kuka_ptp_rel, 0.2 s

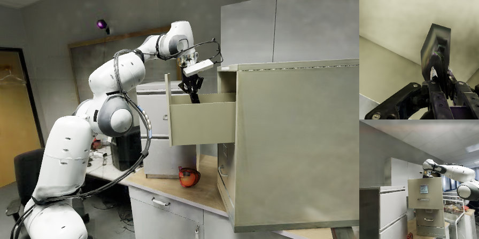R joints -9 20 1 -47 4 87 -63, 676 -82 629, 34 4 -94, -78 57 -26, 16. Camera -177 -554 752, 81 53 -24, 54 -84 -5

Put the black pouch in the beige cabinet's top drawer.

PTP_REL {A1 -2.62, A2 0.92, A3 0.94, A4 0.98, A5 4.64, A6 -6.32, A7 -3.03}
GRIP(0.2)
